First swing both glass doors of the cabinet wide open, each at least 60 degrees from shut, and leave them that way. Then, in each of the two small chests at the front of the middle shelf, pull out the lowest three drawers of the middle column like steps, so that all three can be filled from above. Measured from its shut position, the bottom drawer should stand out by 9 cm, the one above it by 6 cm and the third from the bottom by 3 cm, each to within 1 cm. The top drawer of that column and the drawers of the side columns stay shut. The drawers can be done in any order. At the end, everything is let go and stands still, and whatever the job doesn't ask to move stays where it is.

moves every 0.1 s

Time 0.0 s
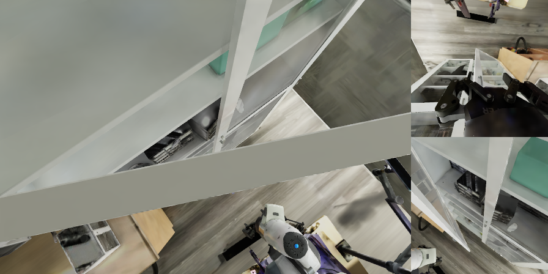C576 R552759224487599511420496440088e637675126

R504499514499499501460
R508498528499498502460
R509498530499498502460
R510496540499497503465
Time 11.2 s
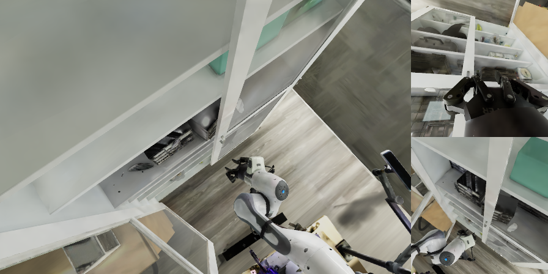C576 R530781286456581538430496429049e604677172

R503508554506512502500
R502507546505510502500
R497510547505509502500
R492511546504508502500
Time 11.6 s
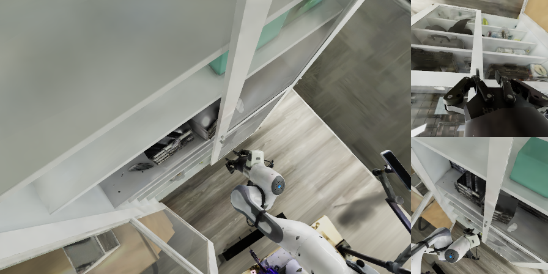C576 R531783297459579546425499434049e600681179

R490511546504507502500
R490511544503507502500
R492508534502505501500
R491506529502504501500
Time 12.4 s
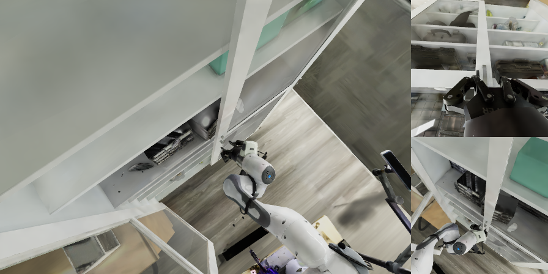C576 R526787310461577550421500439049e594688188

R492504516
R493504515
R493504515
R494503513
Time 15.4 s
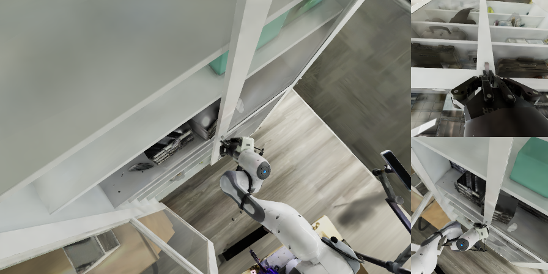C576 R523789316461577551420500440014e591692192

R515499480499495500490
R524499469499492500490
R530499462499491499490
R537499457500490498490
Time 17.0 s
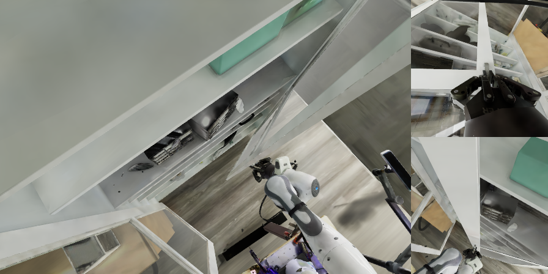C576 R561789284448579533446500416014e614675170

R550499471500492499490
R545499475499493499490
R545499476499493499490
R545499478499493498490
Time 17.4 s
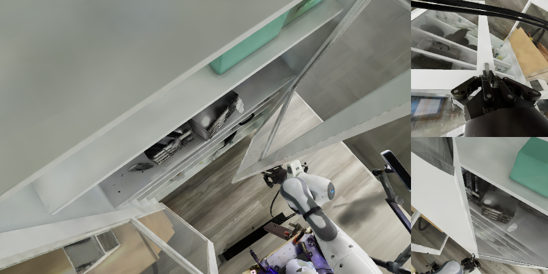C576 R573789277445579529453499412014e617673164

R545499479499493498490
R545499480499493498490
R533498485500495498526
R522498489500498498526
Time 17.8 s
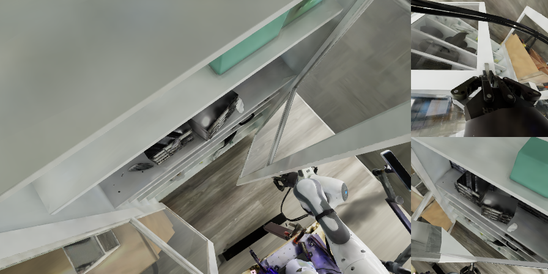C576 R583789273444579525458499409018e619672160

R511498494500499499525
R504499495500499499517
R502499496499499499508
R501499497
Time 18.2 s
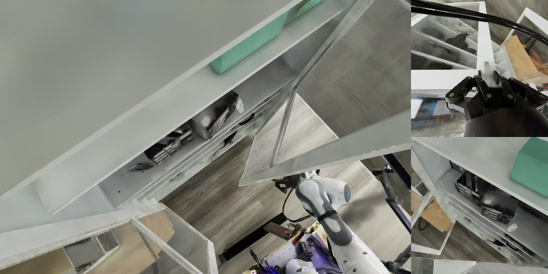C576 R585789272445580525458500409040e619672159

R501498498
R501498499
hold
hold
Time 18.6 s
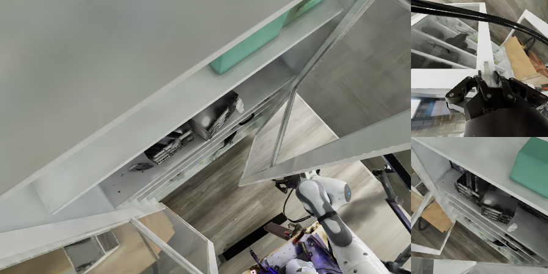C576 R585789272445580525459500409040e619672158

hold
hold
R509495496500502499500
R519490492500503498500
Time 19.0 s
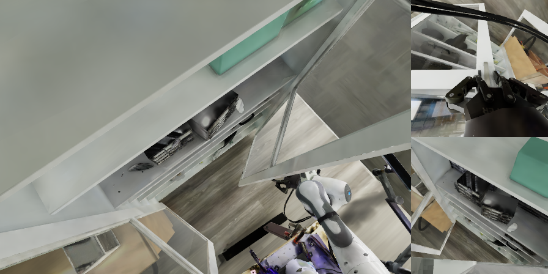C576 R586788271446580524458499409040e619671157

R522484483500506495500
R522479475501508494500
R509480465501510492500
R498482459502512490500
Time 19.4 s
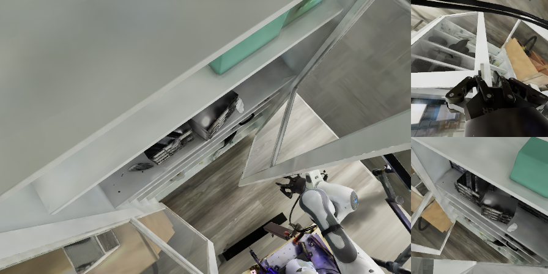C576 R590784265451583526452500412040e619671146

R490485455502513488500
R491490465503510490500
R486490470503512488500
R482489475503515486500
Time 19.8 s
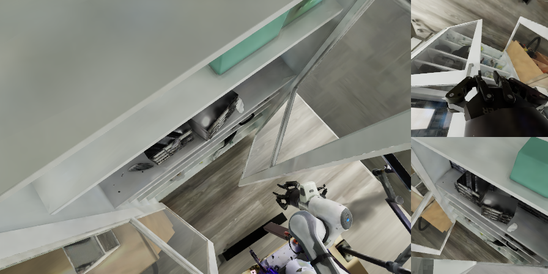C576 R585781253463588530443504418040e616673129

R482491482503514487500
R475490491503516486500
R473491500503518485500
R479493507503515487500
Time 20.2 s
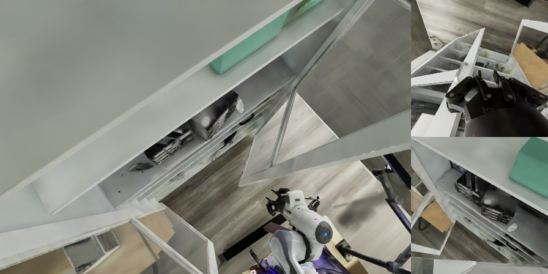C576 R576778248480592535433513427040e610677119

R472492513503515487500
R466491519502516487500
R468492519501513489500
R462491521500514488500
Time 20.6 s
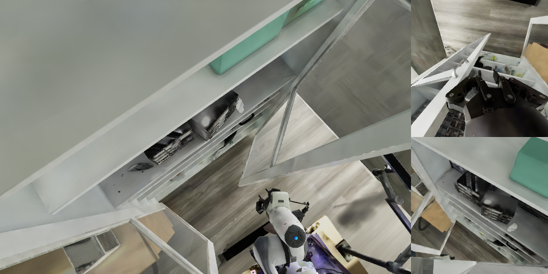C576 R568777250499592539425525438040e599680118

R460491523499516487500
R466492520499513490500
R469491527499514489500
R473490534499516488500
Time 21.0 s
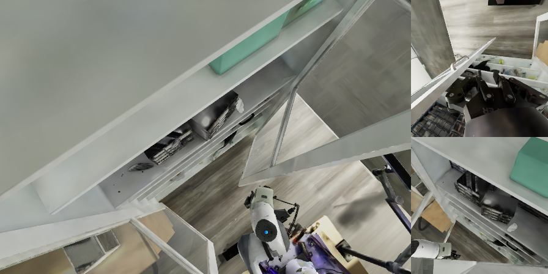C576 R561775255517591538421535451040e587683123

R481490545499518486500
R486489552499518486500
R489490546499514490500
R494490547499513491500
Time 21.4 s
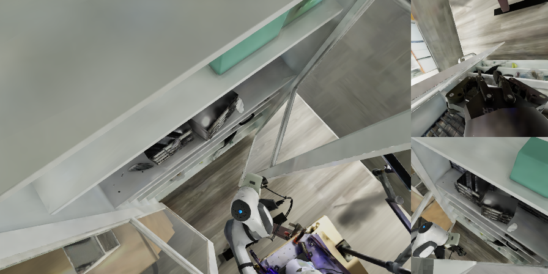C576 R561774266537587532419547465040e575687135

R497489547499513491500
R495490542500511492500
R503491532500508493500e474521530
R510492522500505495500
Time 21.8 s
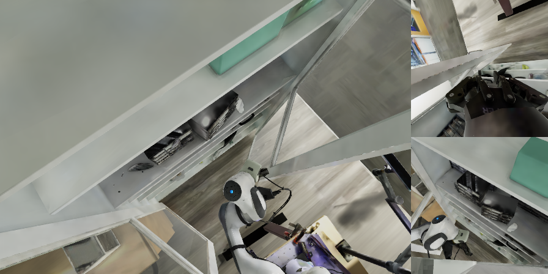C576 R566773275549583526420554475040e568692145

R516493509501502497500
R518495501
R525495495502498502500
R530496492503497504500
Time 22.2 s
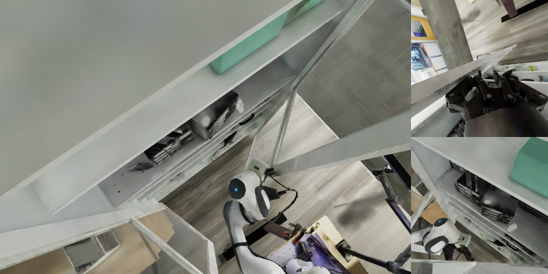C576 R573772275553581525421558479039e567693144

R535498490504497504500
R541500490504496504500
R542502491504496504500
R541502492504495504500
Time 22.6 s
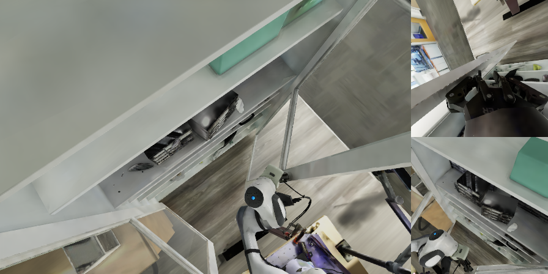C576 R588771270551581528419556484039e571690136

R529502496503494504500
R528502497503494503500
R530501498504494503500
R535500498504494503500
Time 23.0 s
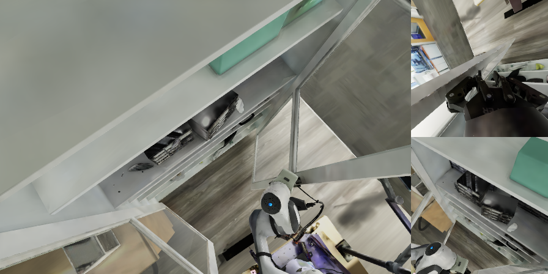C576 R601771268549581531418555486039e574688132

R527500500503494503500
R527500500504495503500
R531501501504495503500
R536501501504495503500
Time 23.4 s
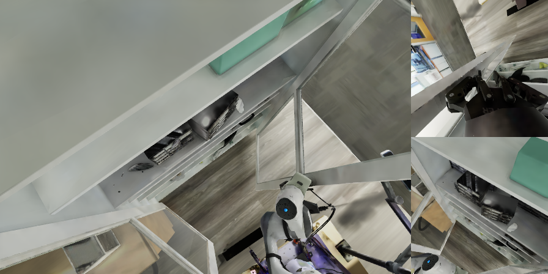C576 R612771266548581534417554488039e576688129

R529501502503495503500
R532501502504495503500
R533501503504495503500
R536500504505495503500
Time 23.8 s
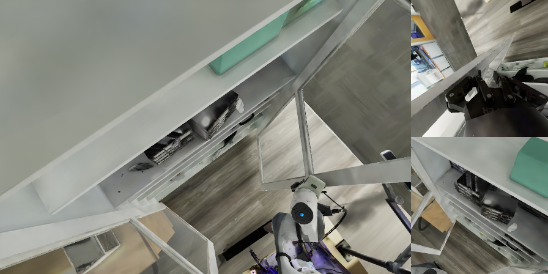C576 R624771265547580537416553490039e578686129

R528501504504496503500
R530501506504496503500
R531501508503496503500
R533501510503496503500
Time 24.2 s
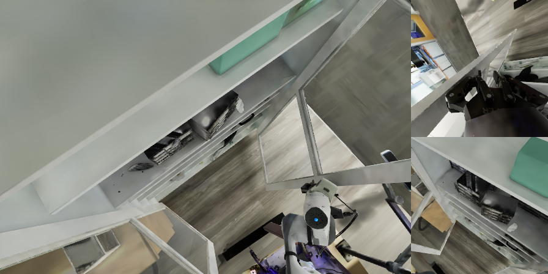C576 R634771264546580539416553492039e579686129

R531502512503496503500
R520503512502495503500
R517503512502496503500e515487518
R514502512502496503500
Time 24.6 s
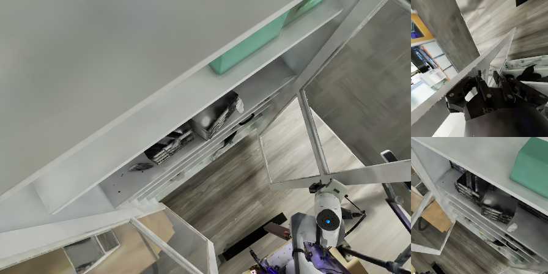C576 R643771264545579541415551494039e582683132

R513502513502495502500
R512502512501495501500
R510502512501495501500
R510501512501496501500
